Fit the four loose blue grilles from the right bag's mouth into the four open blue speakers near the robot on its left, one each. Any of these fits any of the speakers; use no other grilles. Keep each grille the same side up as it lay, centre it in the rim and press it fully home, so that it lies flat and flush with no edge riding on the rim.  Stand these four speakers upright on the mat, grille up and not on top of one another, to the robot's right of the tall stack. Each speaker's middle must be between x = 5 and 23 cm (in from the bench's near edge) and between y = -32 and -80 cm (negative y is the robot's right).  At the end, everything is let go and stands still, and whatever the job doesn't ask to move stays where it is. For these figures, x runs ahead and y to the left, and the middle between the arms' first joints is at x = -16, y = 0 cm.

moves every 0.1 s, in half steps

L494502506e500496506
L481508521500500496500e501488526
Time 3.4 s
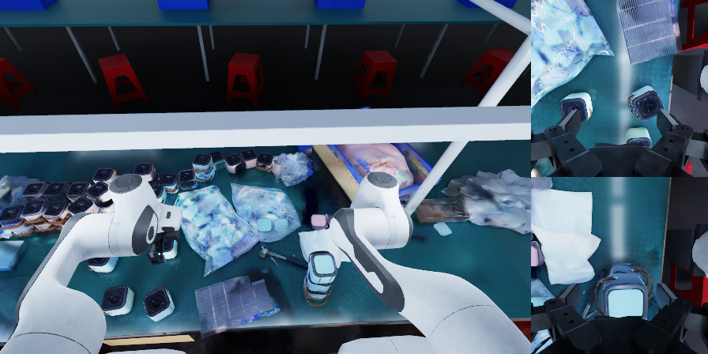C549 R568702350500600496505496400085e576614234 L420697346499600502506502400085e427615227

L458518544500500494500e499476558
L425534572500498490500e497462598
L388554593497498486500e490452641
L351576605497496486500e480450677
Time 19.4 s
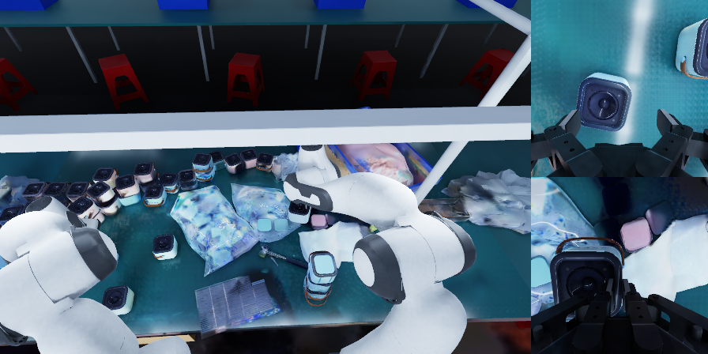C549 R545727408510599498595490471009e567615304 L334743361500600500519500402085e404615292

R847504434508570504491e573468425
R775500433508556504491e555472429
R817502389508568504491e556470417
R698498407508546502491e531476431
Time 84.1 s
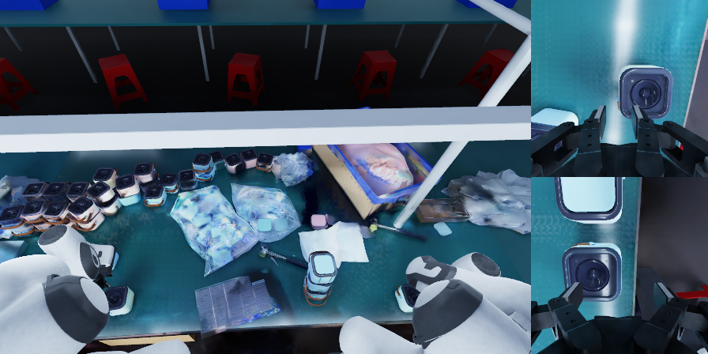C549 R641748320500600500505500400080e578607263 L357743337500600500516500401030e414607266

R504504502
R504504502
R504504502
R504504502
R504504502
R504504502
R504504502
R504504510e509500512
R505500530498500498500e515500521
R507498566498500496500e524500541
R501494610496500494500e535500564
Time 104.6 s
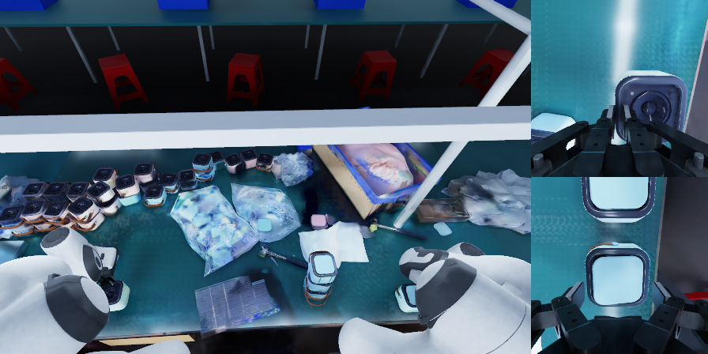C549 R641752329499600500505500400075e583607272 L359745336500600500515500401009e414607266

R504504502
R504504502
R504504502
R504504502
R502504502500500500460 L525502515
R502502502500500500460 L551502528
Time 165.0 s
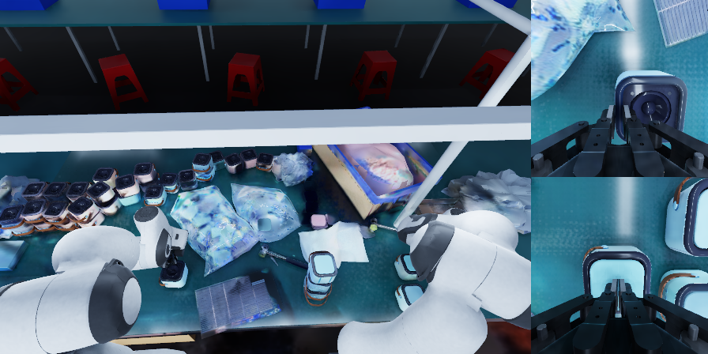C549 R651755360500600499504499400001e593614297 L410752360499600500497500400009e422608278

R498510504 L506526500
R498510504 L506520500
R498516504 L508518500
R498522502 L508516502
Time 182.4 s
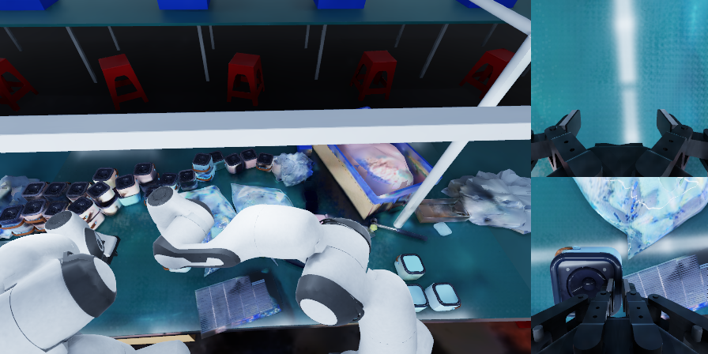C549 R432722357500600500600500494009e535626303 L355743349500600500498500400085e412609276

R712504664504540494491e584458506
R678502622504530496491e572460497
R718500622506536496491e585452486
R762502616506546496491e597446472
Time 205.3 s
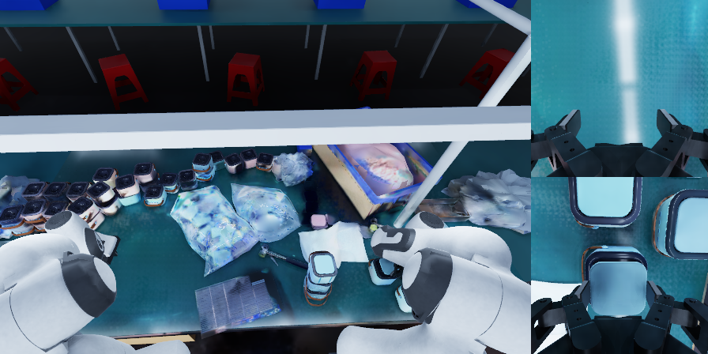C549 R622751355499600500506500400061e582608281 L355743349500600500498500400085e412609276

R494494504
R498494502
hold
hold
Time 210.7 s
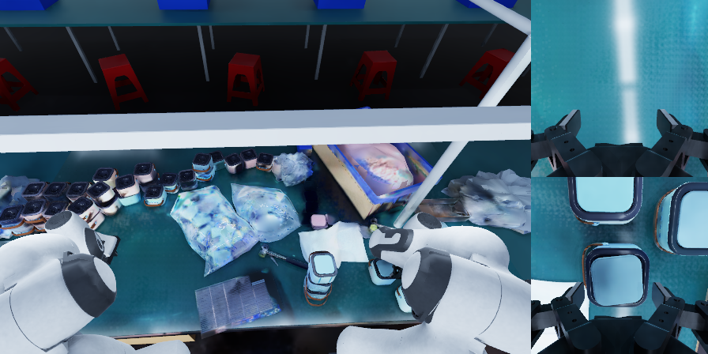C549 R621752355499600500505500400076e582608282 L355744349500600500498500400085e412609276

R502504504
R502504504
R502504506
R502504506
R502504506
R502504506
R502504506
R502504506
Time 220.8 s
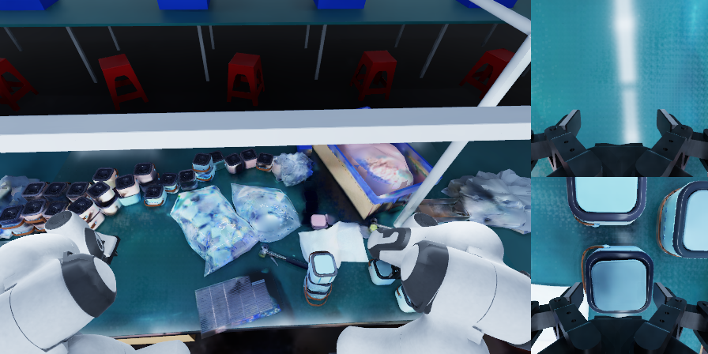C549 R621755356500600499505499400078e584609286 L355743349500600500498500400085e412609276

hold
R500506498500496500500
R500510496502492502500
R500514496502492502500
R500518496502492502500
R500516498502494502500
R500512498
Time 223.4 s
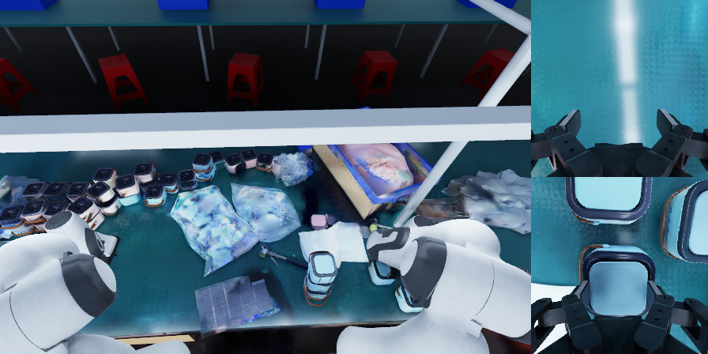C549 R621758355499600500509500400061e584610288 L355743349500600500498500400085e412609276

R500498500500500500479
R500498500500500500479
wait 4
R500498500500506500490
R502496500500512500490
R502496500500512500490
R502496500500510498490
R500496500500508498490
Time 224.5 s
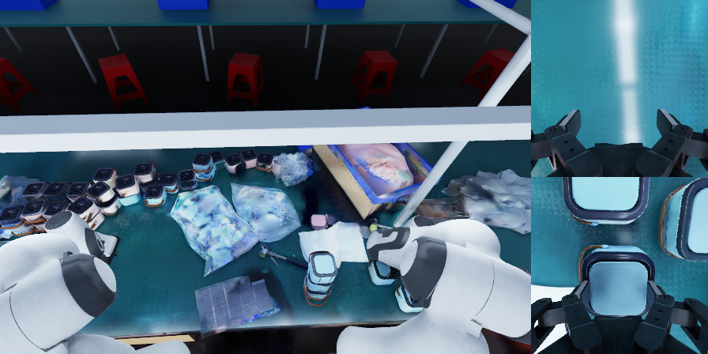C549 R621758355499600500506500400061e584610288 L355743349500600500498500400085e412609276

R500496500500506498490
R500496500
R500496500
R500496500
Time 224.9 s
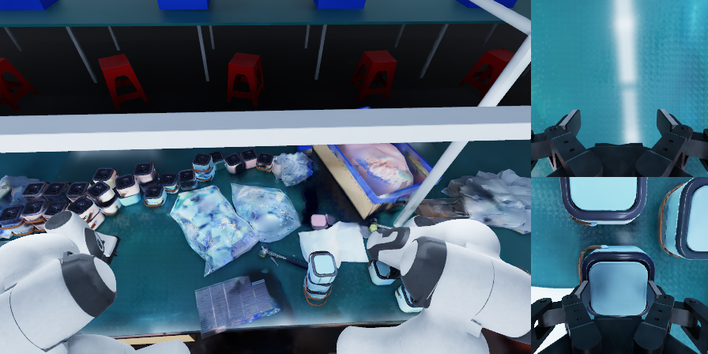C549 R621758355499600500504500400061e584610288 L355743349500600500498500400085e412609276

R500496500
R500498500
hold
hold
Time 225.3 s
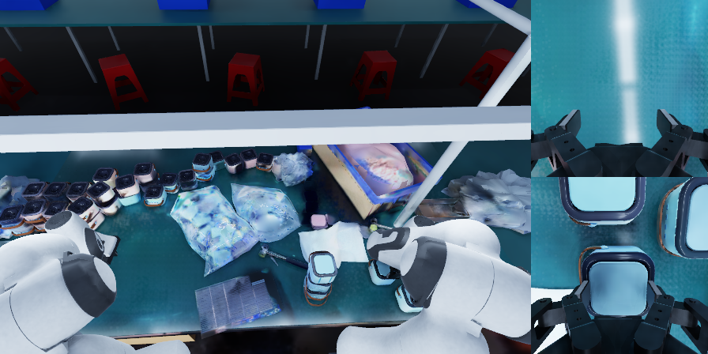C549 R621758355500600500503500400061e584610288 L355743349500600500498500400085e412609276

R500498500500498500515
R500498500500500500515
R500498500500500500515
R500498500500500500508
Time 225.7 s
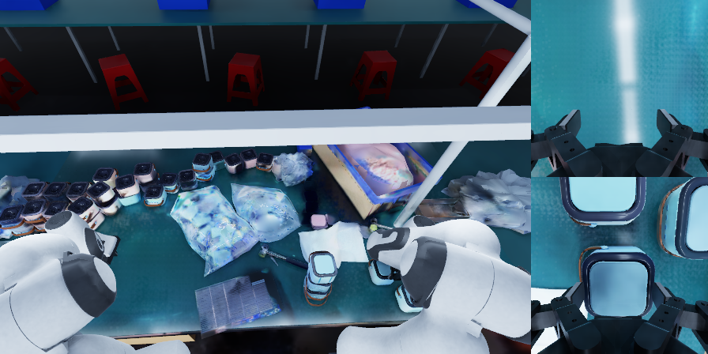C549 R621757355500600500504500400076e584610288 L355743349500600500498500400085e412609276

hold
hold
hold
hold
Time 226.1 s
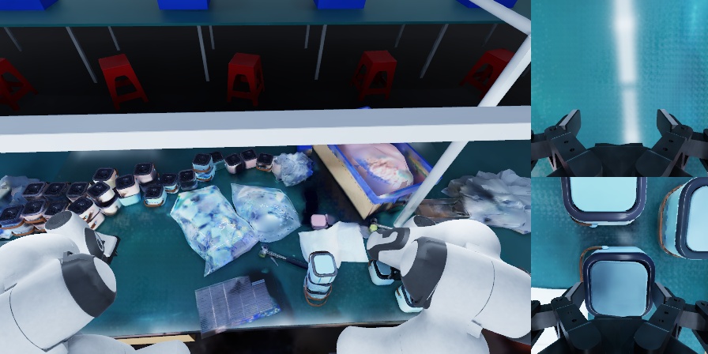C549 R621757355500600500504500400076e584609288 L355743349500600500498500400085e412609276

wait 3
R500480498
R500462498
R500462498
R500470498
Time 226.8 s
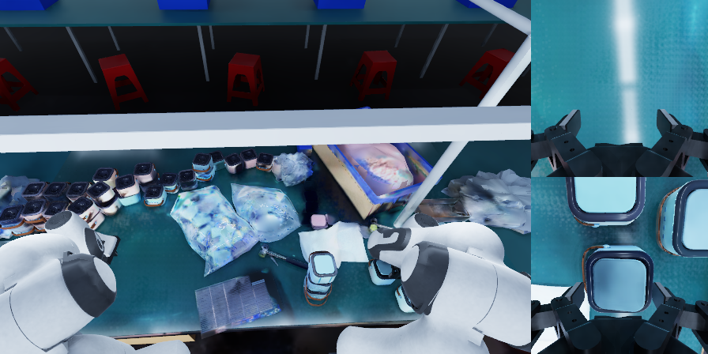C549 R621755356500600500504500400076e583609285 L355743349500600500498500400085e412609276

R502482496
R502494494
R502502492
R502504492
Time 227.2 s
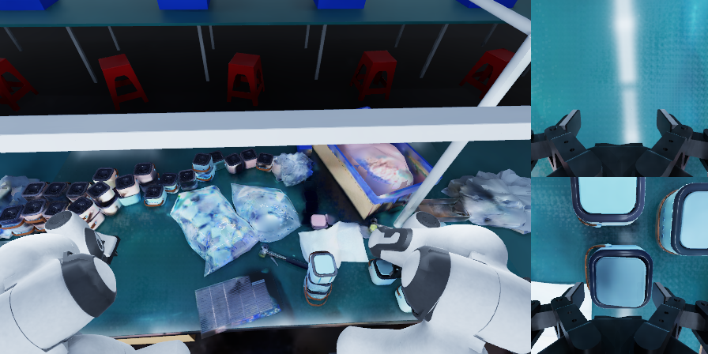C549 R621752356500600500504500400076e583608283 L355743349500600500498500400085e412609276

R502502494
R502502496
hold
hold
hold
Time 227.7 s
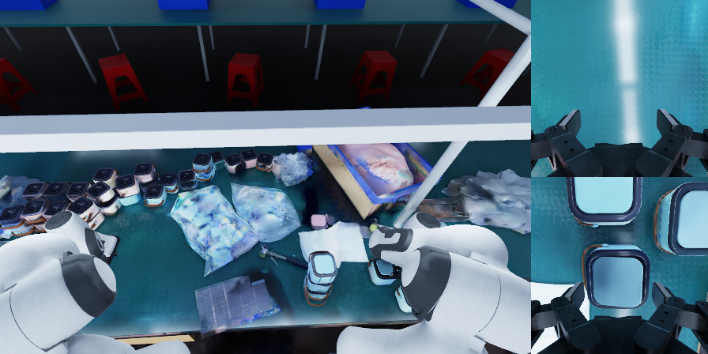C549 R621752355500600500504500400076e583608283 L355743349500600500498500400085e412609276

R502500502500500500460
R502500502500500500460
R502500502500500500460
R502500502500500500460
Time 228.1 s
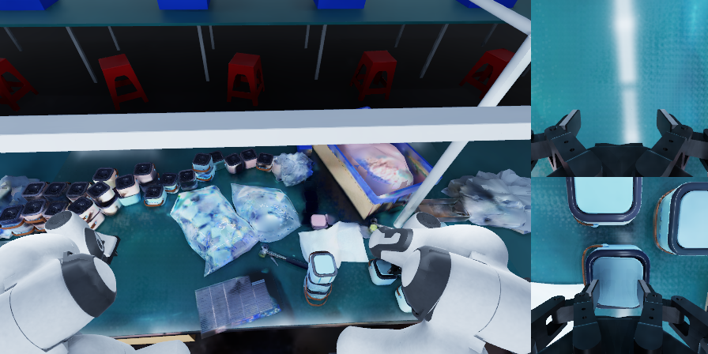C549 R621752355500600500504500400039e583608283 L355743349500600500498500400085e412609276

R502500502500500500460
R502500502500500500465
R502500502500500500475
R502500502500500500491
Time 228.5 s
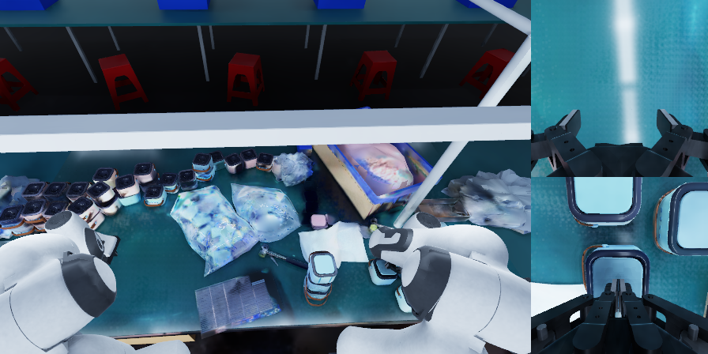C549 R621752355500600500503500400001e583608283 L355743349500600500498500400085e412609276

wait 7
R500508500
R500516500
R500522500
R500528500
R500528500
R500532502
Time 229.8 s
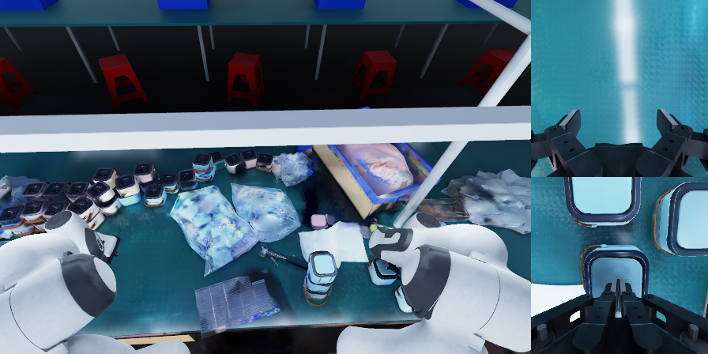C549 R621753355500600499503499400001e583608284 L355743349500600500498500400085e412609276

R502536504
R502534504
R500530504
R500524504
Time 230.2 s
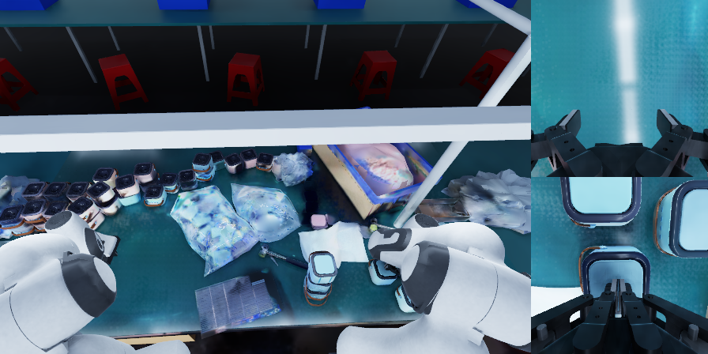C549 R621755355500600499503499400001e584609286 L355743349500600500498500400085e412609276

R500522504
R500520504
R500520504
R500520504
R500518504
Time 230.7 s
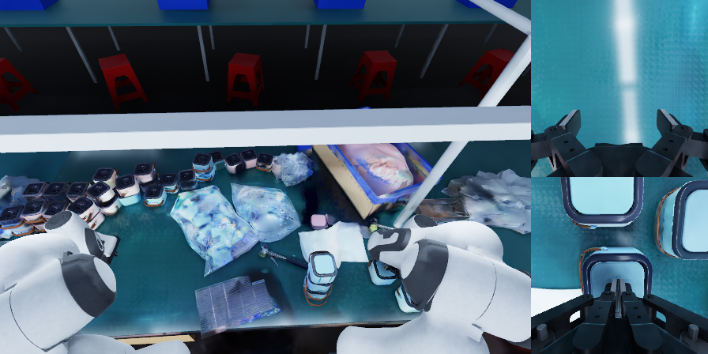C549 R622756355501600499503499400001e584609287 L355743349500600500498500400085e412609276

R498512502
R500500500
hold
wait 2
R500498500500500500540
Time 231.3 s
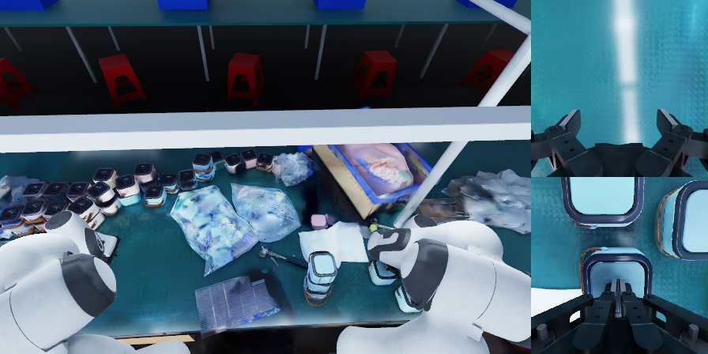C549 R622756355501600499504499400001e584609287 L355743349500600500498500400085e412609276

R500498500500500500540
R500474500500500500540
R500452500500500500540
R498420498500500502540
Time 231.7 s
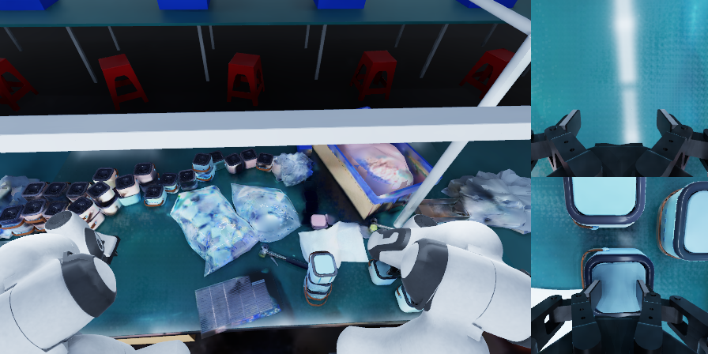C549 R622756356501600500504500400041e584609287 L355743349500600500498500400085e412609276

R498386496500500502540
R498368494500500502531
R498362490502500500518
R495392484502500498505
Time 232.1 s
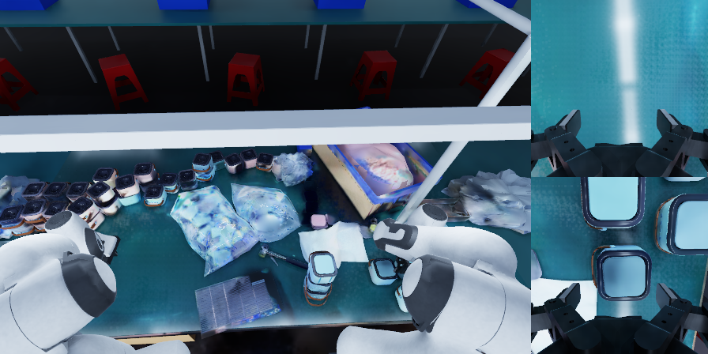C549 R622743358499600500503500400085e581607278 L355743349500600500498500400085e412609276

R495426480
R497456478
R497472476
R497478476
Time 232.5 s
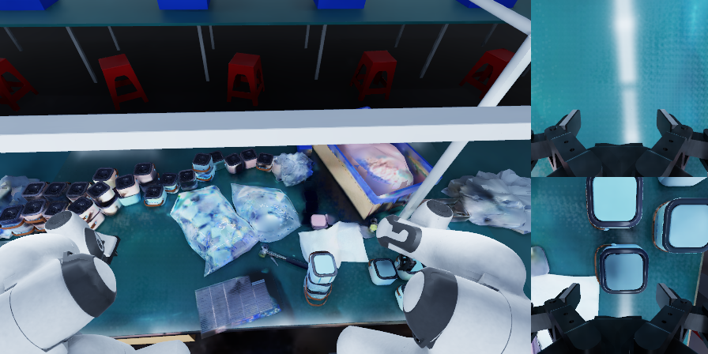C549 R622739357499600500504500400085e579607272 L355743349500600500498500400085e412609276

R495476480
R495476488
R496480494
R496486496
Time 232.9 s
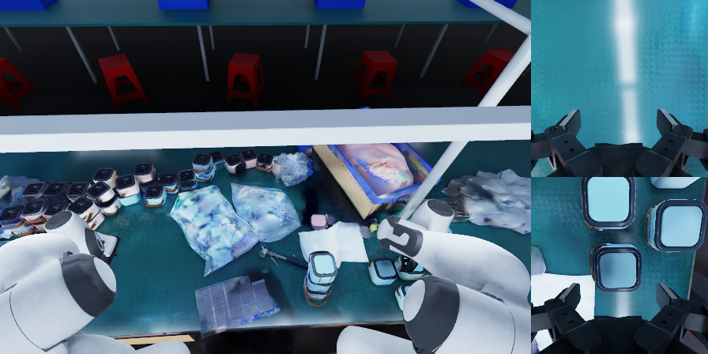C549 R622736355500600499504499400085e578607269 L355743349500600500498500400085e412609276

R498496498
hold
R502506502
R502506504
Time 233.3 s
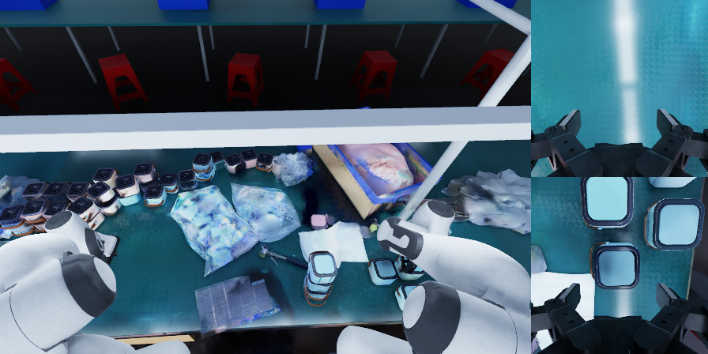C549 R621735354500600500504500400085e577607267 L355743349500600500498500400085e412609276

R502504506
R502504506
R502504506
R502504506
R504504506
R504504506
R504504506
R504504506
R504504506
R504504506
R502502506
R502502504
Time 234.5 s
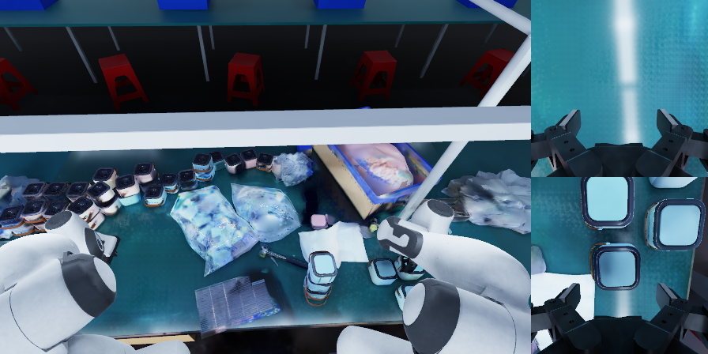C549 R622736355500600499504499400085e577607268 L355743349500600500498500400085e412609276

hold
hold
hold
hold
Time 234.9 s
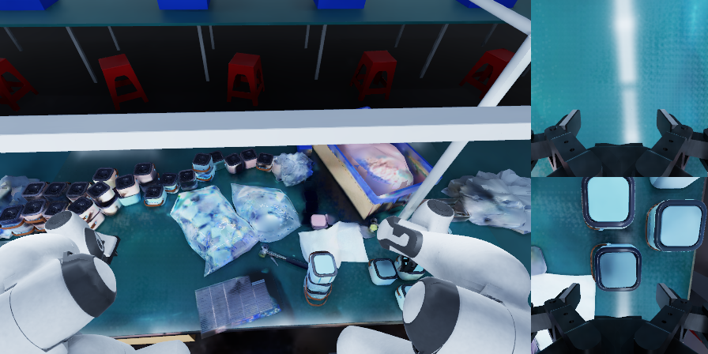C549 R622736355500600499504499400085e578607268 L355743349500600500498500400085e412609276

done
